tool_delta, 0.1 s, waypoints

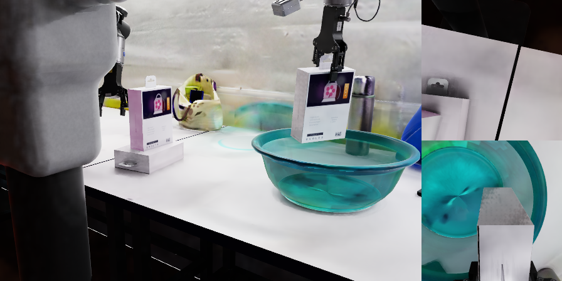R 255 64 877, -2 99 15, -31 -15 94, 50. L -286 196 1108, -3 94 -35, -93 10 34, 69. Camera 333, 0 25 97, 100 0 0

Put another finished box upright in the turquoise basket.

R502482509501500499459 L500500500501500500501
